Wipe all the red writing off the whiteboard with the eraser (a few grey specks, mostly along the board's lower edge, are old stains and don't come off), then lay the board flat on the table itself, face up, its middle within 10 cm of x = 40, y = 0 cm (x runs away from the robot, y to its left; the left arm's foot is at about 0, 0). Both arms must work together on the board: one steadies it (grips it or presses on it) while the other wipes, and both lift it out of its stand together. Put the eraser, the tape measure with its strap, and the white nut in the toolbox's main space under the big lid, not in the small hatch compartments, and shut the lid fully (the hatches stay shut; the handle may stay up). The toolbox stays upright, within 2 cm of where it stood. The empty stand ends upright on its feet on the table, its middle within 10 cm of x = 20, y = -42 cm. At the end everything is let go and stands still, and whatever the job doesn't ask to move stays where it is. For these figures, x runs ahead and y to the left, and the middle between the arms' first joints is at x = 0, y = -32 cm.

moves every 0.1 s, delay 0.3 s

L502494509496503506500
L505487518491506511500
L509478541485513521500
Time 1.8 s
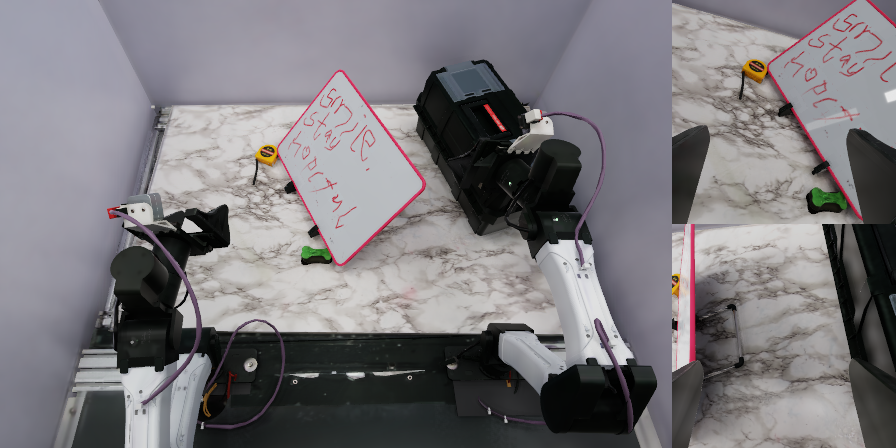C559 R574664387467526591592532524092 L443661357510500600594466491091

L513468558482520528500
L515474572483526530500
L516485578484530530500
L515501575487531526500
L515509572489532523500
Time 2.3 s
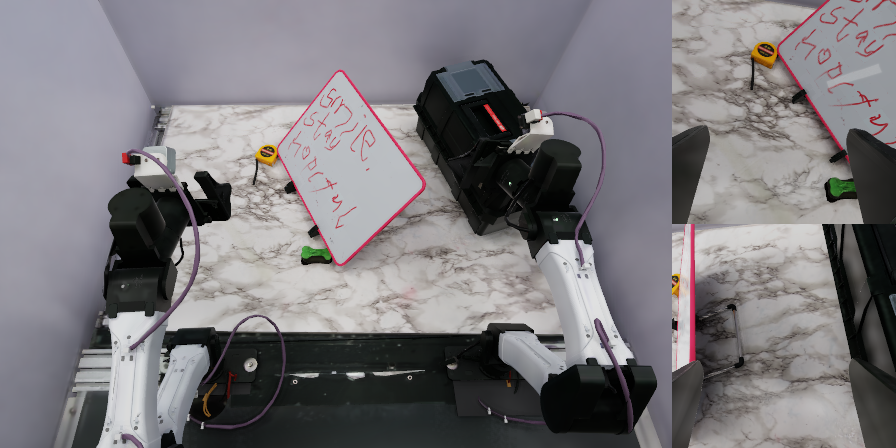C559 R574664387467526591592532524092 L445656375519526595598483485091

L514515567493532519500
L514521567494532515500
L513532563495531512500
L512539560495530509500
L511546554496528507500
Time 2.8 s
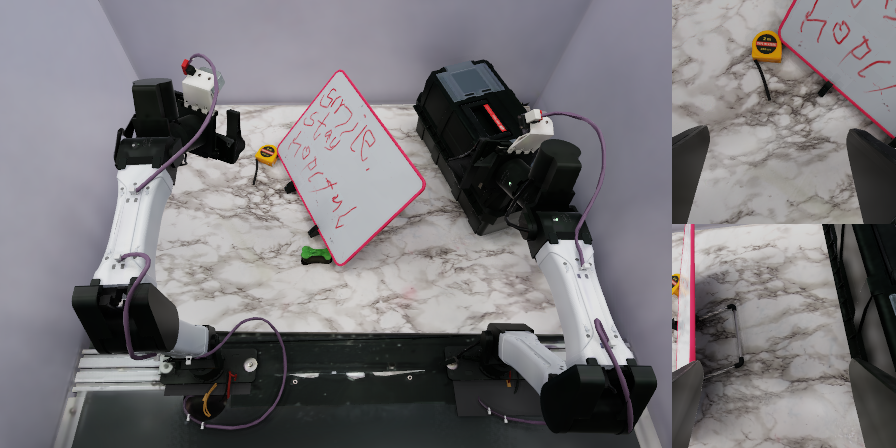C559 R574664387467526591592532524092 L449665408538553576589502454091

L510548550497528505500
L510553543498526502500
L509554539499526500500
L509551529500523499500
L508545524500521497500
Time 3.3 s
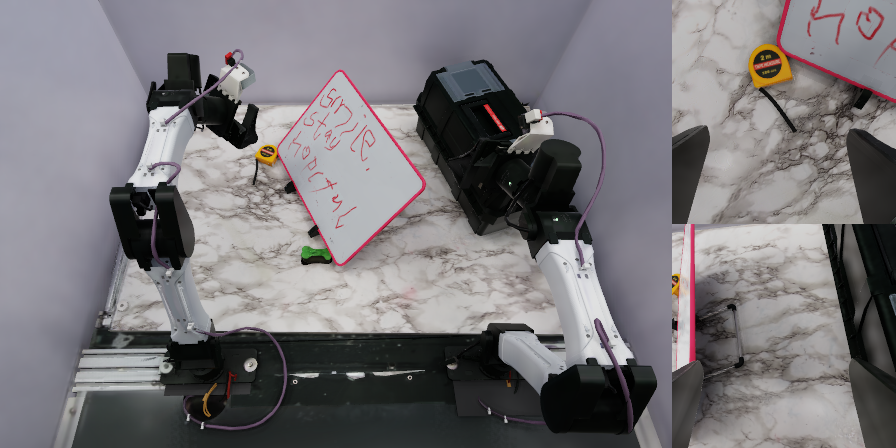C559 R574664387467526591592532524092 L452689432552565555570504429091

L508530514501516497500
L507516510502513496500
L506509505502511495500
L505506505503510495500
L504501503502507495500
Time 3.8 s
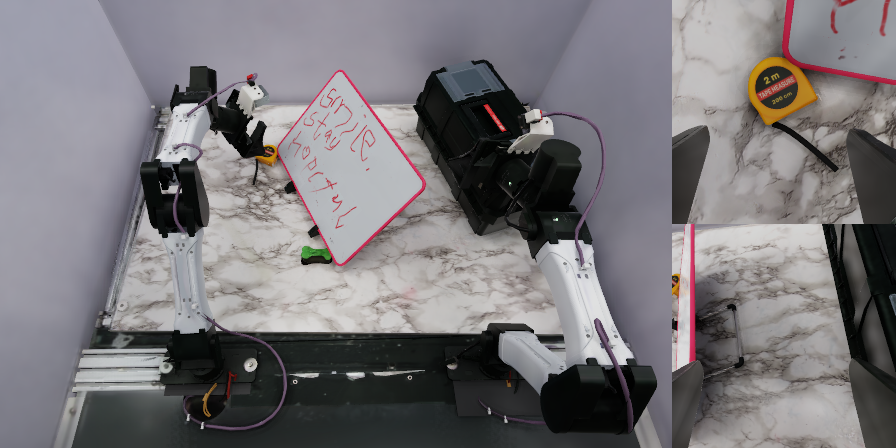C559 R574664387467526591592532524092 L454713442561569540554500416091

L503498500501505495500
L503492499501503496500
L503487500502503495500
L503486500502503496500
L503486500502502495500
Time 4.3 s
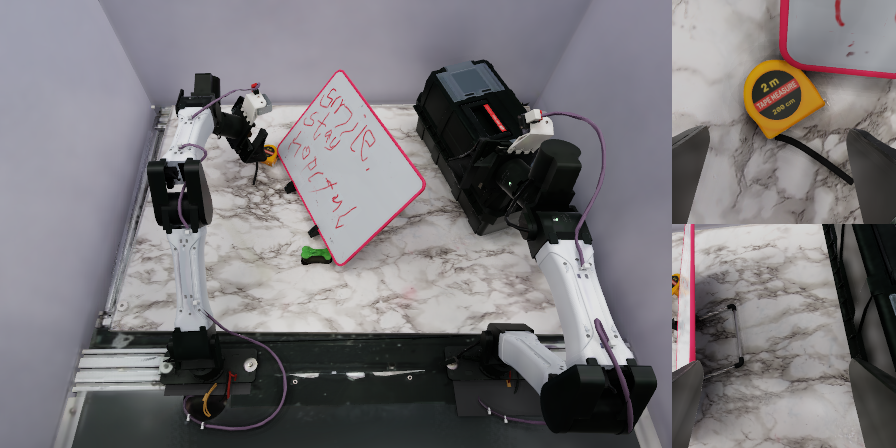C559 R574664387467526591592532524092 L454717444564568536549501413091

L502489500501502496500
L501495498500501497500
L501497498
hold
hold
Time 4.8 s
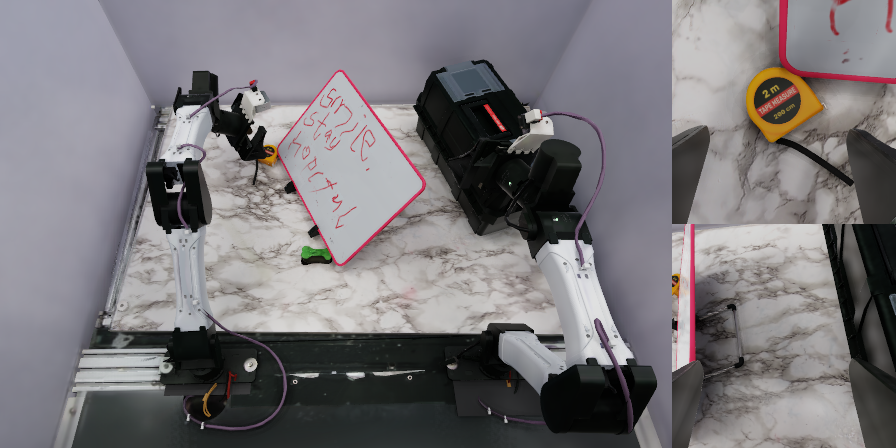C559 R574664387467526591592532524092 L455714444567565536547501412091

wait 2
L504512500499502501500
L507524501499505501500
L511534503499505501500
L514543504499505500500
L514540506500503500500
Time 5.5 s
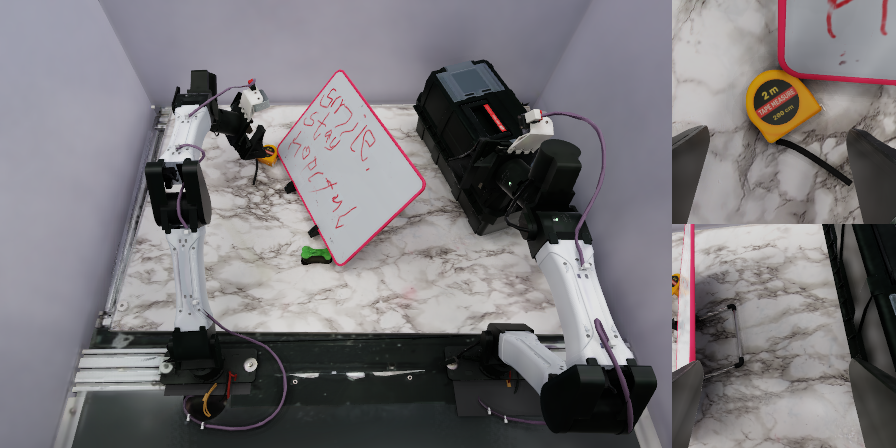C559 R574664387467526591592532524092 L455714444568564536546501411091

L516535507501503500500
L515526507502502500500
L513521506
L509515504
L507511504
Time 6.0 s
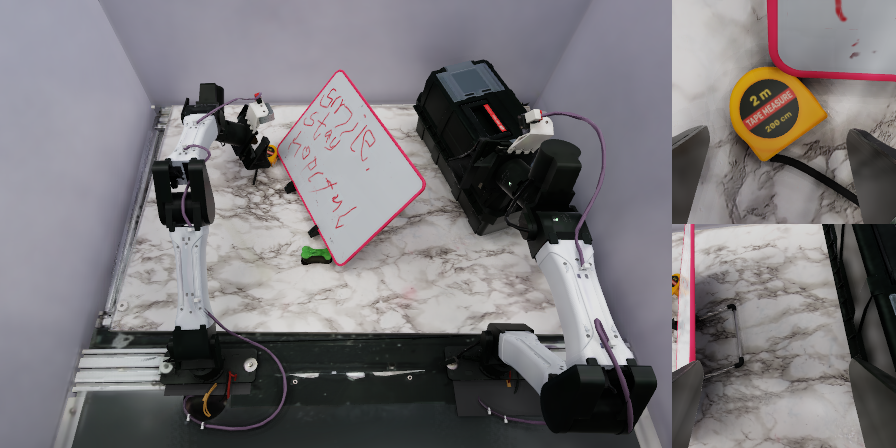C559 R574664387467526591592532524092 L457726445569565532543499410091

L506509503
L506509502
L506509501
L506510501
L506509500
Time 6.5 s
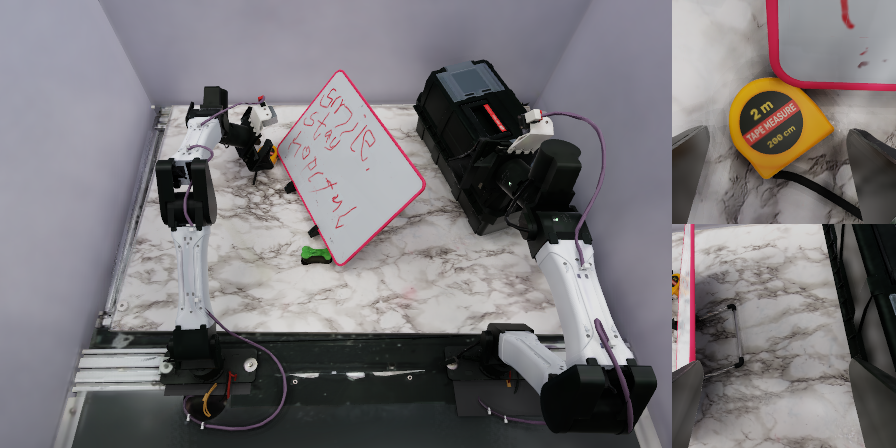C559 R574664387467526591592532524092 L458728445569564533543501410091

L504506500
L502503500
hold
L498500500
L498501499
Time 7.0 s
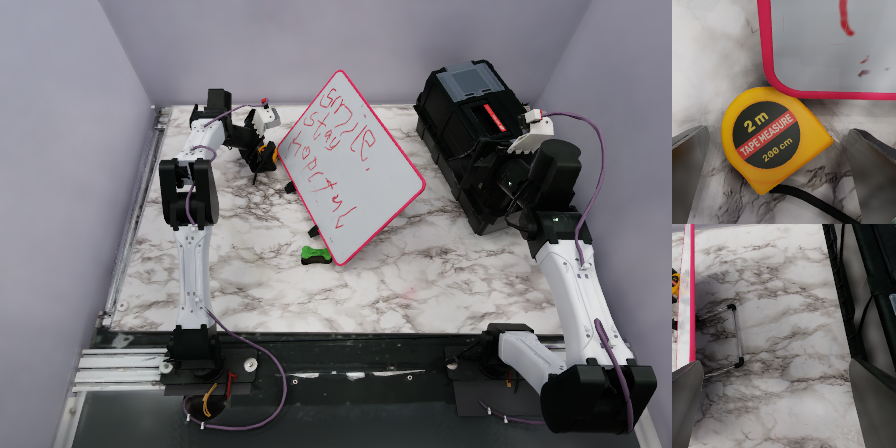C559 R574664387467526591592532524092 L460730446569564532542500409091

L498501499
L498500499
L498499500
L498498501
L498498501
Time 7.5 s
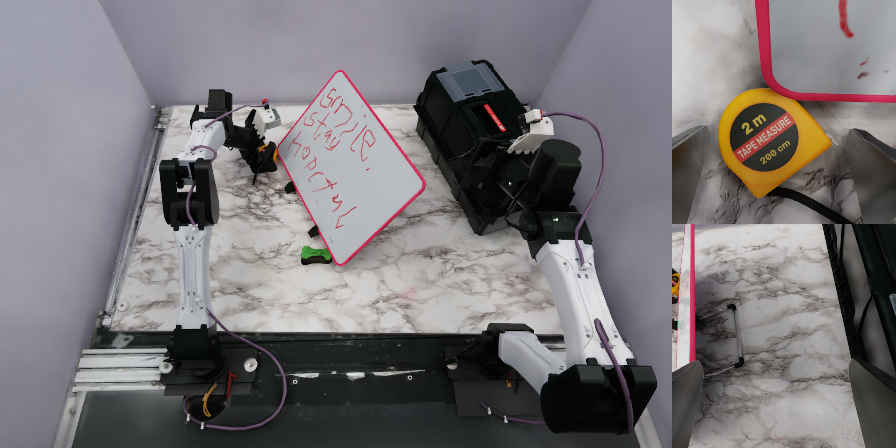C559 R574664387467526591592532524092 L460731445569564532542500409091

L498498501
L498498501501500501460
L499498500501500501460
L499498500501500501460
L499499500500500500460
L499499500500500500460
L499499500500500500460
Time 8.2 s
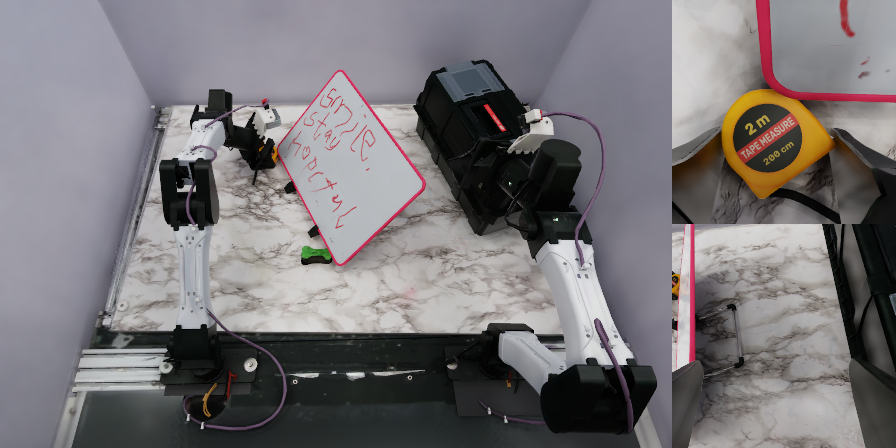C559 R574664387467526591592532524092 L460731446569565532542500409067

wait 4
L491495495
L482490491
L474471472500501501490
L465451455500502501490
L473446430500508501490
L486445420503515501490
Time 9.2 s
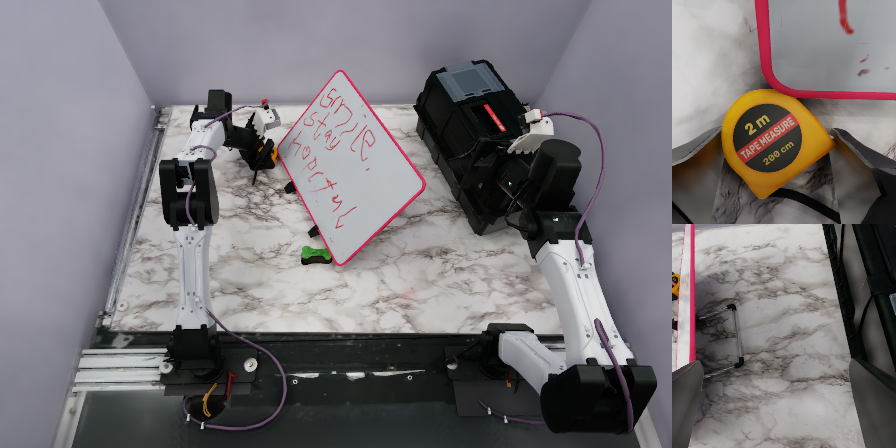C559 R574664387467526591592532524092 L459731444569565532542500409067

L504458409504522500490
L515472404503526498490
L523483401502527496490
L527487401502526495490
L532487402503525494490
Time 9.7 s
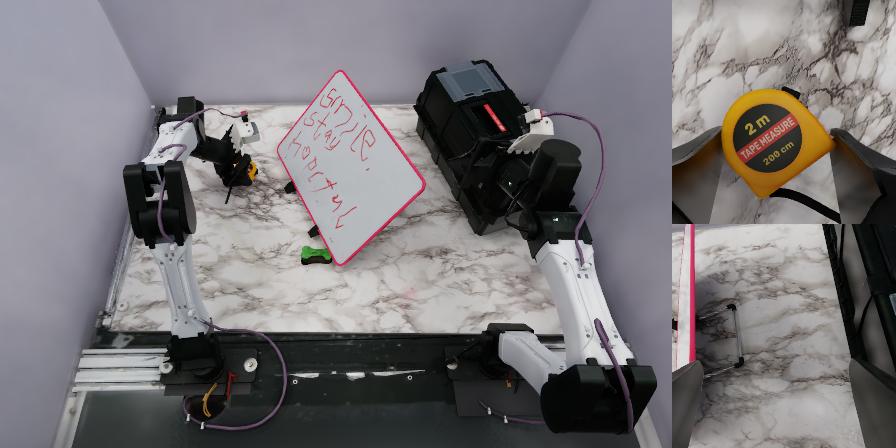C559 R574664387467526591592532524092 L450717414569570521531498405068

L536487404504525493490
L538491405504525492490
L536496405502524493490
L531502410501522493490
L526505414500520493490
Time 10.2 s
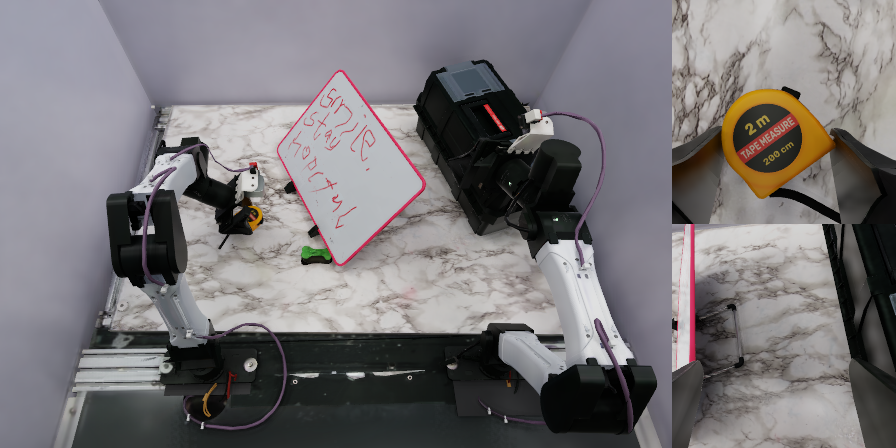C559 R574664387467526591592532524092 L459715376572569500502498400068

L518516432499516494490
L513525445499512494490
L510531468498507495490
L508532485500504495490
L508523500503502495490
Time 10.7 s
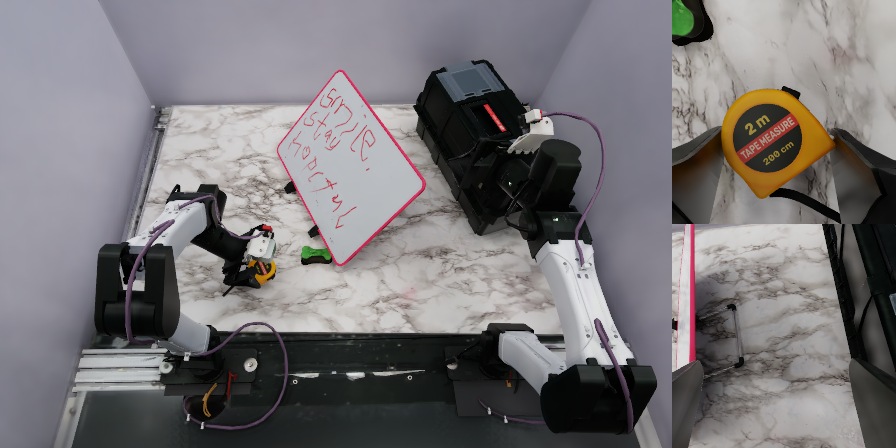C559 R574664387467526591592532524092 L466720346571568483478498402068

L507517503502501495490
L507509502501501495490
L506503500500501495490
L506501497499501495490
L506499495498501496490
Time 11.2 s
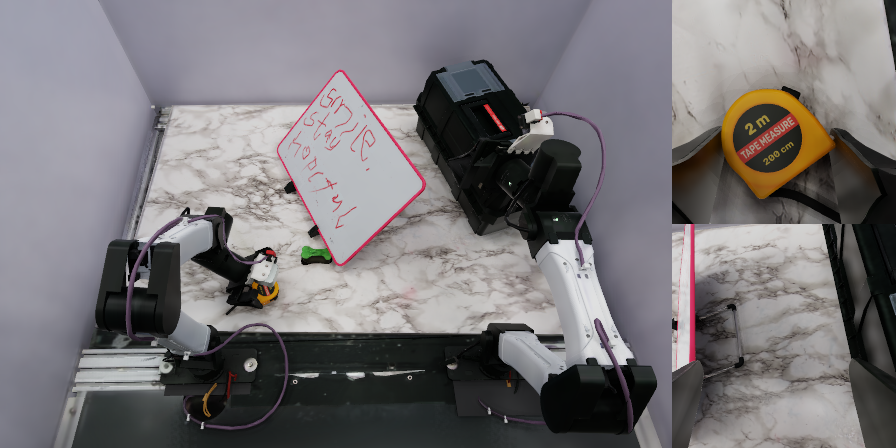C559 R574664387467526591592532524092 L467730342571568481476499403068

L506499495498500496490
L506499495498500496490
L506499495498500496490
L505499495498500497490
L503499497
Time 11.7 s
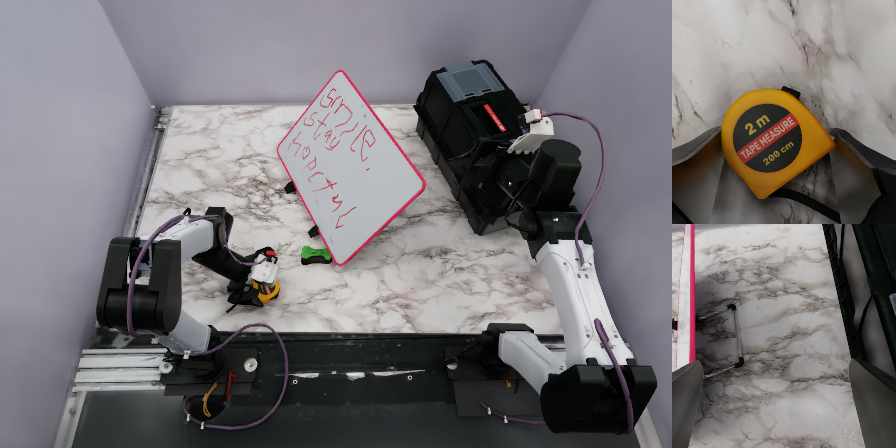C559 R574664387467526591592532524092 L467730343572567482475500403068

L502499498
hold
hold
hold
hold
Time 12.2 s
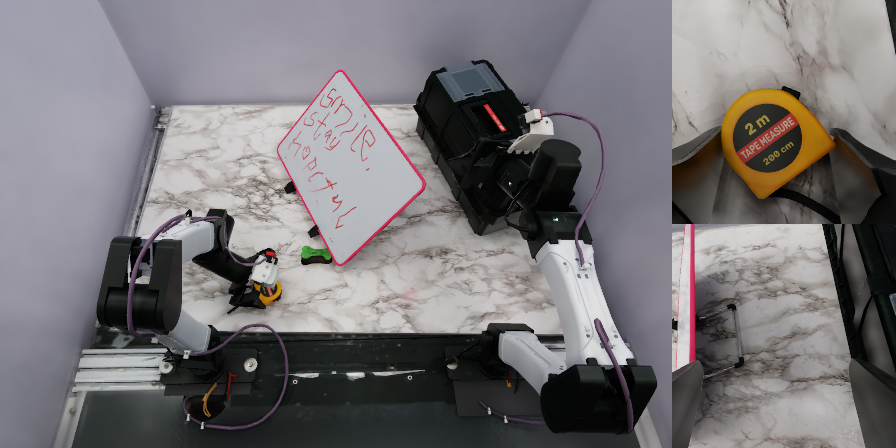C559 R574664387467526591592532524092 L468730342574565481475500403068

L500500500500500500516
L500500500500500500516
L500500500500500500515
hold
hold
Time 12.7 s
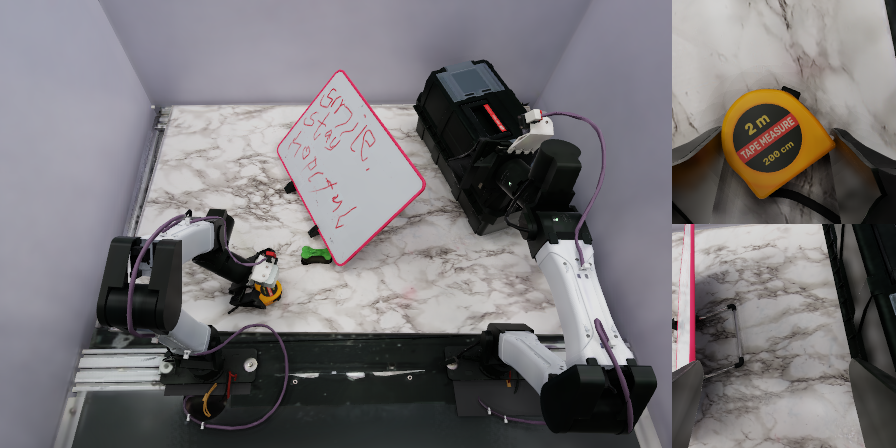C559 R574664387467526591592532524092 L468730342574565481475500403080

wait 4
R491500506496495503494 L499487500
R483500511491491507494 L499473500
R466500522482482514483 L503452509500500504495
R452494528476475521487 L508434521501499507495
R444491528473471527480 L524449539501495513483
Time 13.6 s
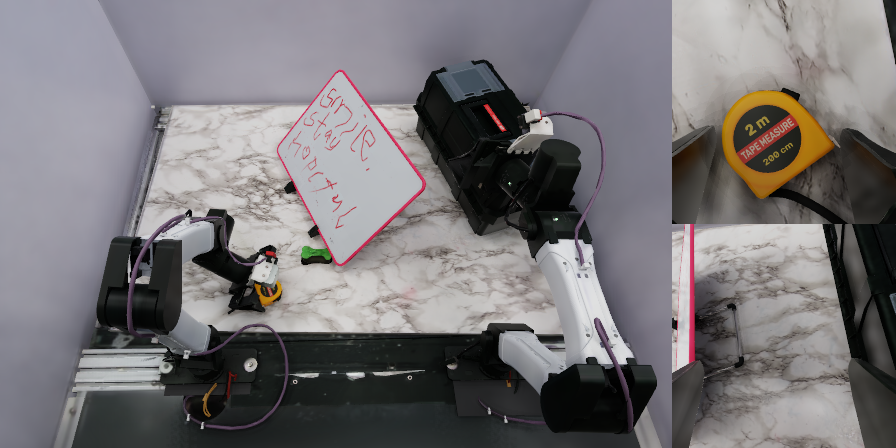C559 R573666388465529589591534524087 L468729341574564480475498403082

R441495523470469530488 L536474548498489519486
R445498513469472529483 L543496547496484520482
R451497507471474528491 L545503552499480518491
R460494500475478524489 L539499551504478512489
R467491497479482521495 L536493548508479507494
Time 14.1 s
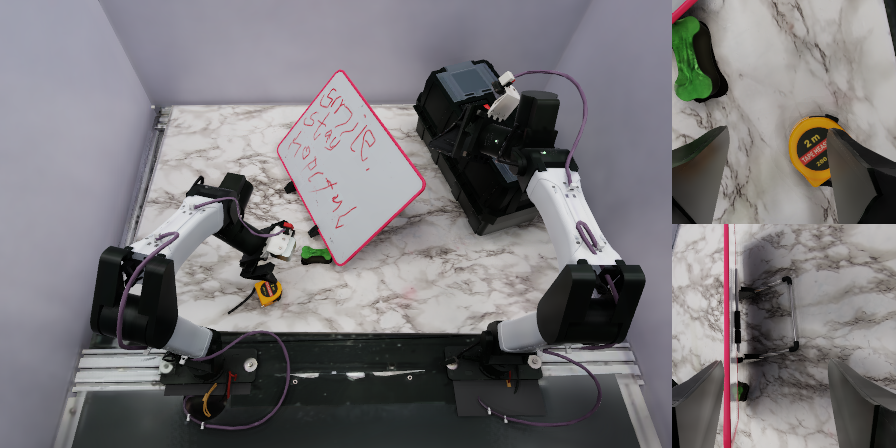C559 R559669404436541564571564529061 L481713351566571478472497404062

R475489494485486516494 L526491540508482504494
R479488493489488513500 L520491534507485503500
R484488492493491509500 L511492528507489502500
R487488493495493507500 L506492524507492501500
R489489493497494505500 L503492522507494501500
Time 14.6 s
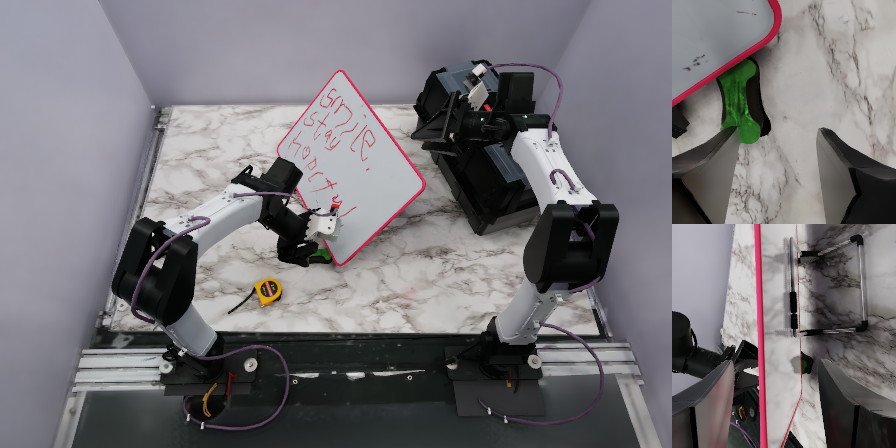C559 R550671407419539543551583521049 L493715360561578487487494401050

R490489493498495504500 L503492520507495500500
R491490494499495504500 L503492520507495500500
R491490495499496504500 L503492520507496500500
R492492496499496503500 L503492518506496500500
R495495497499497502500 L502494513505497500500
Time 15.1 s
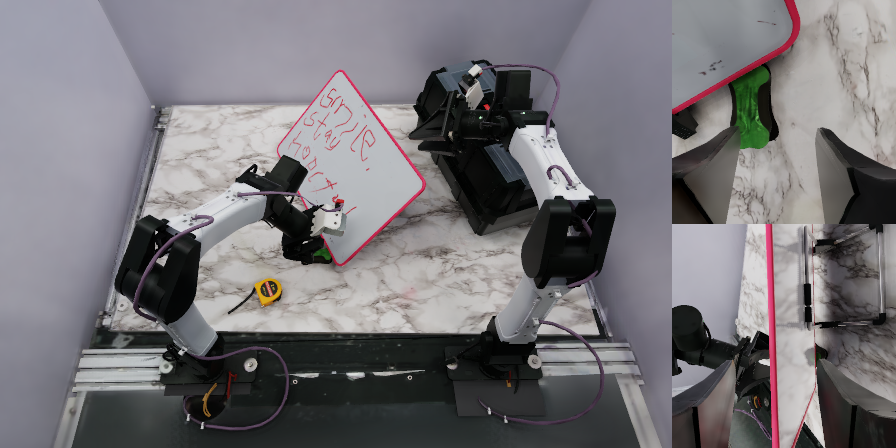C559 R549670406416538539548586520049 L494714362561579490491494401050

R498498499 L500499507
L499501502
hold
L499501498
L499501498
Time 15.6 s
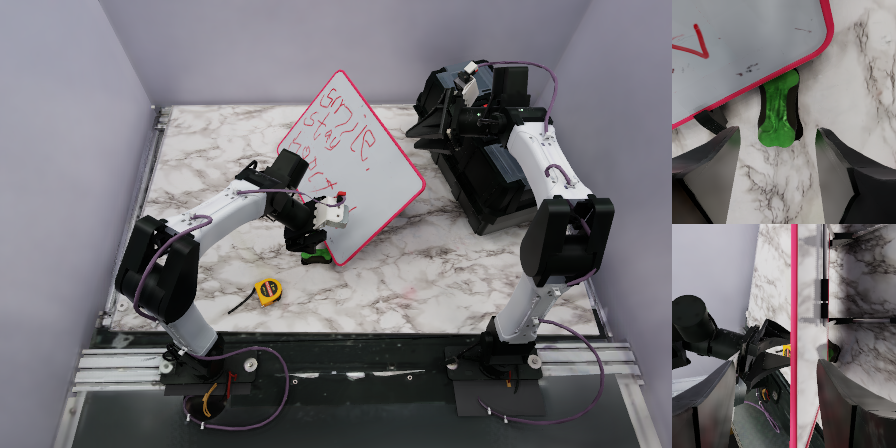C559 R546667405413535536544587520049 L495712367561579497495501400050

L499501498
L499501498
L500501497
L500501497
L500501497
L499501498
R494507500502500495500 L495513497499501500500
R486514500503500491500 L492526496
R479523498504499486500 L494537496499502500500
R474530496504498482500 L497542499
R478533495504499480500 L504537506502503498500
R484534495504499480500 L508532509503502498500
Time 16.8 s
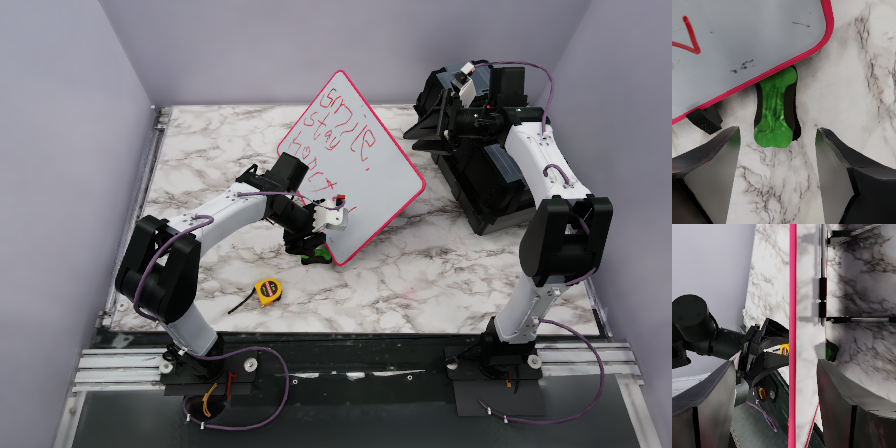C559 R543669405414538535547585523049 L493718364560580496495498400050

R491529497503501483500 L510521509504502497500
R497525499502501486500 L509514507504502497500
R502519501501502490500 L506508504503502498500
R503516501500502493500 L504505502
R503512501499502495500 L502505499
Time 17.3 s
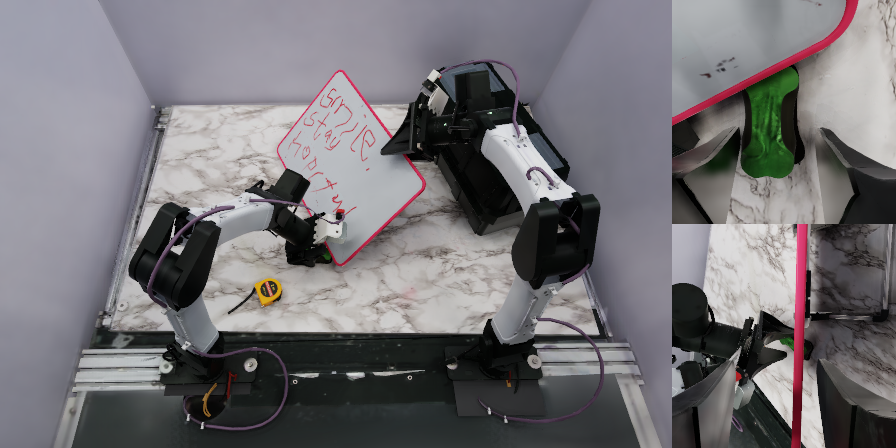C559 R534676402420551533560574530049 L494729366560580496495499400050

R502510500499502496500 L502504498
R502509499499502496500 L502504497
R501508499499501497500 L501504497
R501507499 L501504497
R501506499 L501503497
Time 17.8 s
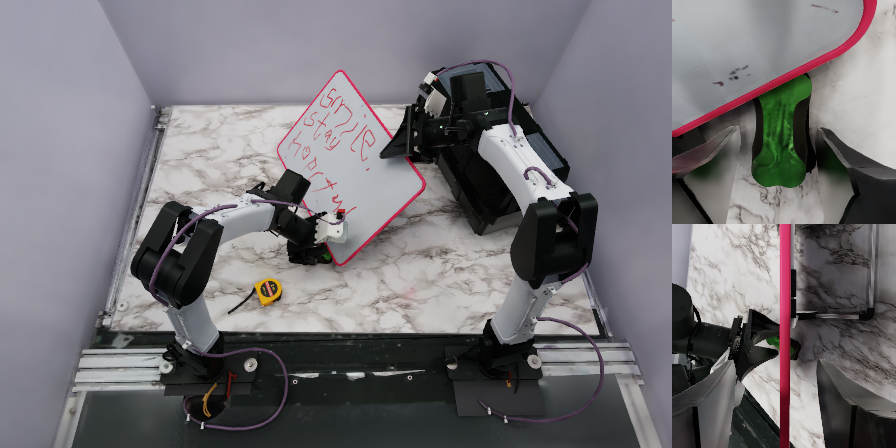C559 R535679402423554534563572530049 L495730367561579497495500400050

R501505499 L501501498
R500505499
R500504499
R500503498
R500502499
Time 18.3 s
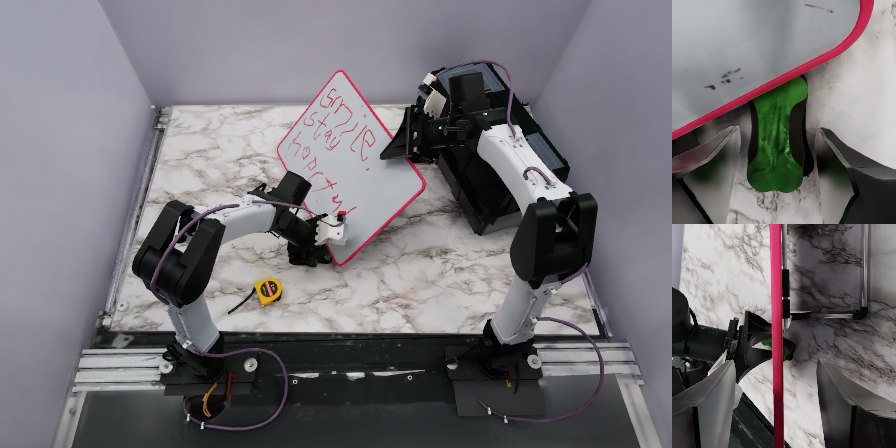C559 R535679402424556534565570530049 L495731367560580496493500400050

hold
hold
hold
hold
R500499500501500500460 L500499500499500499466
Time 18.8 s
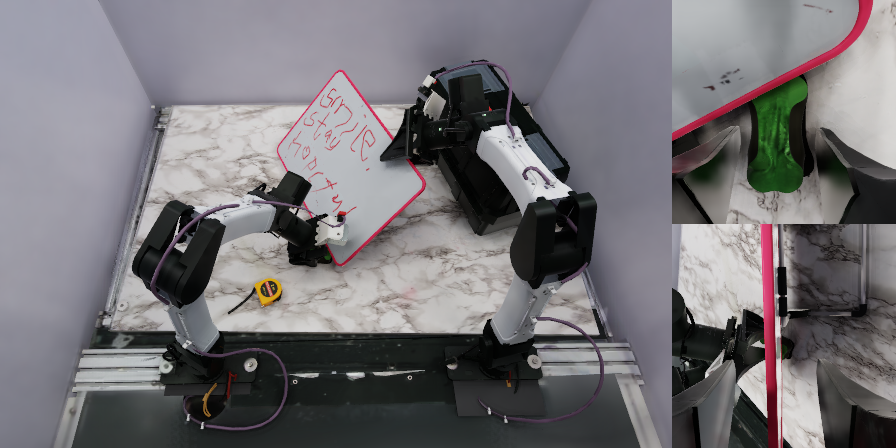C559 R535681402424556534565570529049 L495731367560580496493500400050

R500499500501500500460 L500500500499500499466
R500499500501500500463 L500500500500500500476
R500498500501500500492 L500500500500499500492
L499500500500499500491
L499500500500499500491
hold
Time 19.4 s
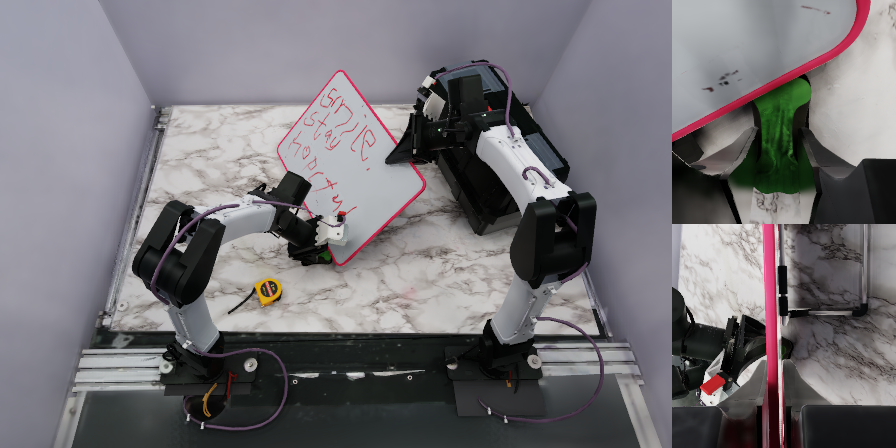C559 R535681402424556533565570529004 L495731367561579496493500400025

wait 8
L491497497
L482496493
L486468497500497498490
L492442505501495496490
L512426526502487486490
L530420546503479477490
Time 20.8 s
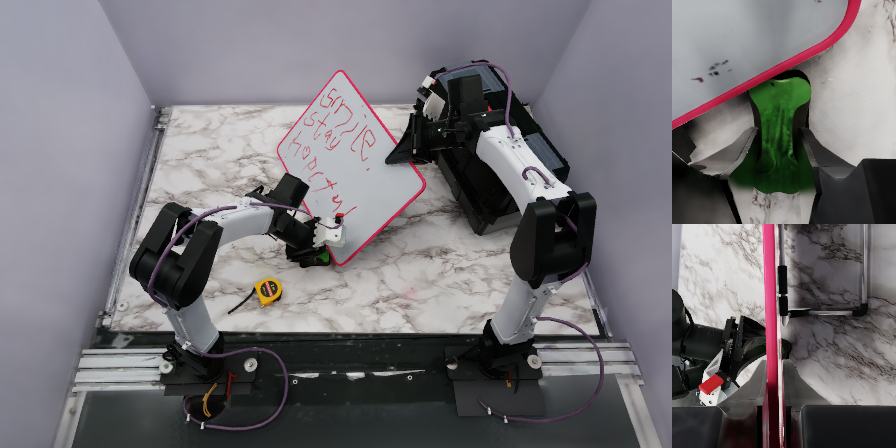C559 R535681402424556533565570529004 L492730365561579497495500400025

L538425556501473471490
L542428562500471468490
L548426570501470466490
L551424577503470464490
L551431575503471464490
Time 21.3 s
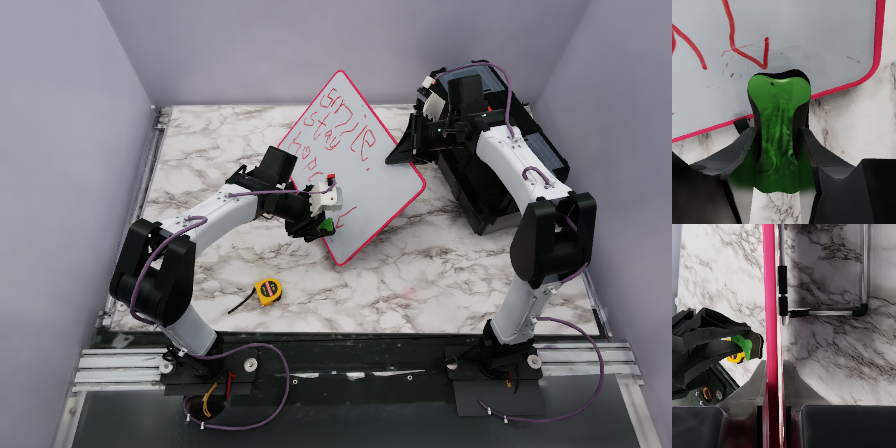C559 R535681402424556533565570529004 L499706377575565515518502402025

L548437570504471465490
L541442560504474468490
L537442552506477470490
L526448541506482475490
L518454534507486480490
